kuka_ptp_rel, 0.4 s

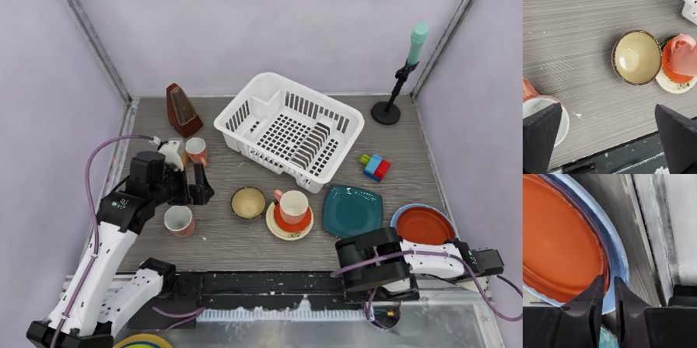R joints -85 51 22 -44 -16 32, 77 -432 38, 29 -25 -92, -86 36 -37, 12. L joints -17 47 54 -49 8 -16, 210 203 227, 65 -36 -67, -20 -93 31, 89. Camera -168 14 966, 50 2 -87, 0 -100 -2

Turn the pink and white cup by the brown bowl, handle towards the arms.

R: PTP_REL {A1 -0.88, A2 -0.90, A3 1.66, A4 -4.90, A5 -0.44, A6 -1.35}
R: GRIP(12.1)
L: PTP_REL {A1 1.02, A2 0.71, A3 1.76, A4 -6.29, A5 -2.67, A6 -4.86}
L: GRIP(49.3)
